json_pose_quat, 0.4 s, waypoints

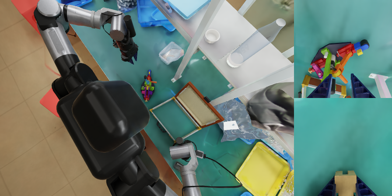R 263 -380 21, 25 -32 -91, -78 -62 0, 26. L 301 293 227, 5 -17 -98, 95 32 0, 28. Camera 118 -109 1044, 13 19 -97, 81 -58 0
{"right": {"position": [0.263, -0.380, 0.021], "rotation": [0.090, 0.881, -0.425, 0.188], "gripper": 0.026}, "left": {"position": [0.301, 0.293, 0.227], "rotation": [0.070, 0.583, 0.808, -0.054], "gripper": 0.028}}

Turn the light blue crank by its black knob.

{"right": {"position": [0.263, -0.379, 0.021], "rotation": [0.089, 0.879, -0.428, 0.190], "gripper": 0.000}, "left": {"position": [0.301, 0.336, 0.234], "rotation": [0.070, 0.578, 0.811, -0.051], "gripper": 0.029}}
